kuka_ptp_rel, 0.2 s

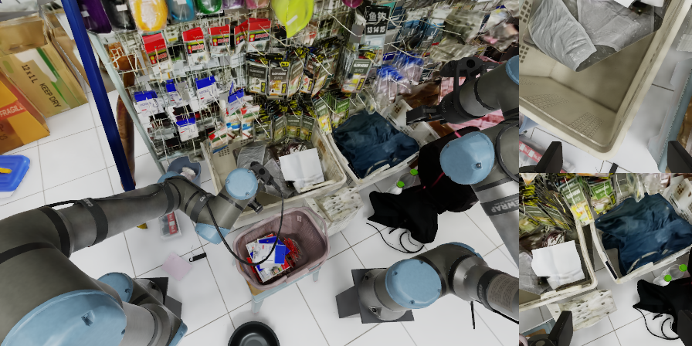R joints -73 -55 -112 -79 83 15, 373 -442 794, 44 0 -90, 1 -100 1, 88. L joints -127 -91 -133 -30 102 12, 317 45 490, 35 -3 -94, -70 -67 -24, 87. Camera -112 28 1367, 51 -3 -86, -4 -100 1

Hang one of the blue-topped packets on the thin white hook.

L: PTP_REL {A1 -5.65, A2 0.26, A3 3.27, A4 -8.89, A5 -3.29, A6 10.26}
L: GRIP(87.3)
